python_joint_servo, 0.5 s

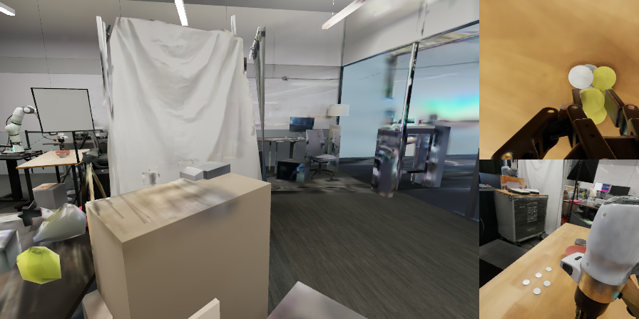R joints 20 26 4 -133 -8 160 -9, 469 217 43, 1 -1 -100, -65 76 -1, 27. Camera 2899 -3476 615, 7 98 -20, 100 -7 0
arm.servo_j([0.346, 0.446, 0.069, -2.329, -0.144, 2.785, -0.159])
arm.gripper.move(0.027)

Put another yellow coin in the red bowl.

arm.servo_j([0.132, 0.368, 0.093, -2.257, -0.090, 2.625, -0.411])
arm.gripper.move(0.000)
